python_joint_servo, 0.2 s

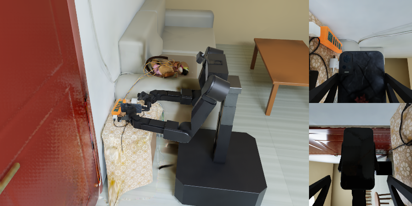R joints -12 4 7 -85 -95 -7 49, 485 -48 141, 57 82 -1, 0 -1 -100, 95. L joints 24 1 -8 67 92 2 -47, 560 10 143, 57 -82 0, 0 0 100, 74. Camera 162 1500 1239, 11 -82 -56, -99 -14 0
right.servo_j([-0.210, 0.070, 0.127, -1.487, -1.657, -0.120, 0.847])
right.gripper.move(0.095)
left.servo_j([0.422, 0.021, -0.138, 1.177, 1.606, 0.028, -0.827])
left.gripper.move(0.074)

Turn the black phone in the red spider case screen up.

right.servo_j([-0.234, 0.034, 0.151, -1.470, -1.635, -0.130, 0.818])
left.gripper.move(0.060)
